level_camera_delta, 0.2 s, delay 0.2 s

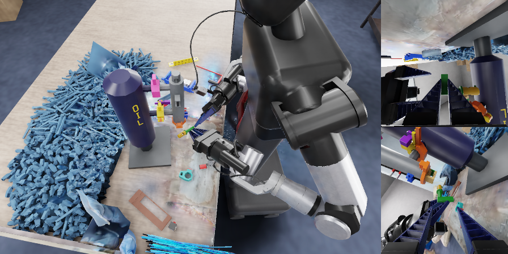R 34 745 487, -67 4 -75, -30 90 31, 56. L 7 751 454, -62 40 68, -77 -13 -62, 16. Camera 887, 0 85 53, 100 0 0

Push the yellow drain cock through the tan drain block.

R500500500500500500501 L505499506523484496484
